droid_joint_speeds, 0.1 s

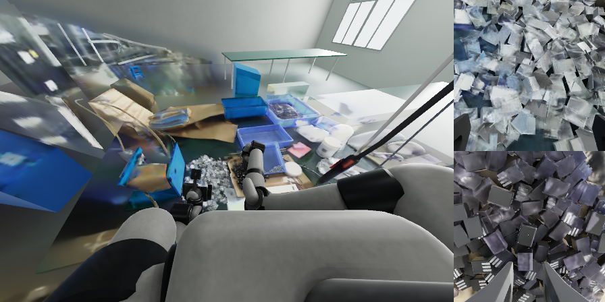R joints 6 -39 12 -88 -27 76 13, 517 -82 54, 15 -4 -99, -27 -96 0, 22. L joints 48 24 3 -147 7 44 -1, 387 192 104, 76 -7 -65, -9 -100 0, 89. Torso joints 709. Base. Camera 62 60 697, 70 0 -72, 0 -100 0

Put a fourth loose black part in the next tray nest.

[0.00, 0.00, 0.04, 0.14, 0.00, -0.16, 0.00, 0.76, 0.00, 0.00, 0.00, 0.00, 0.00, 0.00, 0.00, 0.01, 0.000, 0.000, 0.000, 0.00]
